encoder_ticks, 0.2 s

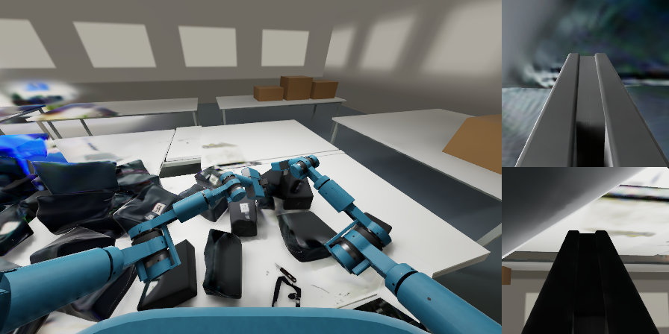R joints 158 -101 54 42 18 -50 14, 827 -149 238, 77 31 -56, -38 93 0, 0. L joints -135 -106 149 -62 -14 50 22, 702 -67 187, 57 -52 -63, -81 -23 -54, 0. Torso joints 269. Base. Camera 56 2 744, 83 0 -56, 0 -100 0
3844,895,2666,2524,2251,1482,2207,0,509,847,3741,1346,1892,2616,2297,0,269,0,0,2048

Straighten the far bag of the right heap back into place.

3842,903,2664,2527,2259,1484,2201,0,509,847,3741,1346,1892,2616,2297,0,269,0,0,2048
